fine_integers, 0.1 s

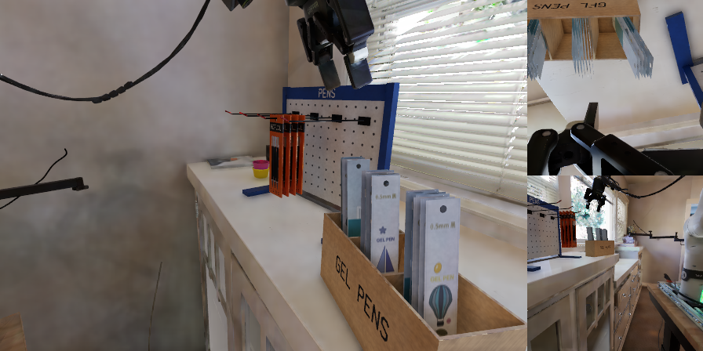R 500 -256 280, 30 -23 -93, 59 81 -1, 88. Camera 163 -463 272, 66 70 -27, 73 -68 0
50041,-25625,28028,8585,26382,-1859,8800

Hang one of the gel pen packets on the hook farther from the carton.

48437,-26854,28114,8305,26443,-1743,8800
